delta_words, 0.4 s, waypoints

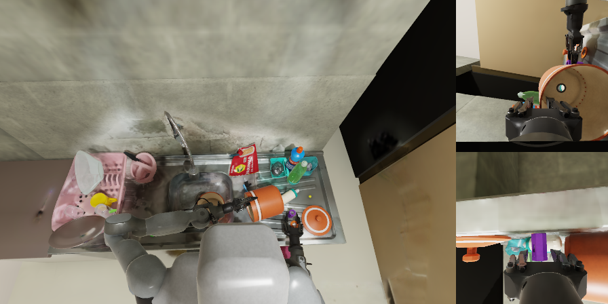R 352 1215 274, 9 24 97, -100 -1 10, 52. L 148 1102 321, 96 -1 29, 6 99 -16, 31. Camera 1378, 1 88 47, 100 -1 0

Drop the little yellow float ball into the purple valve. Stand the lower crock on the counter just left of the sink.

R up 4 away 2 tipaway 1 open 5 L down 2 away 1 tipaway 0 open 11
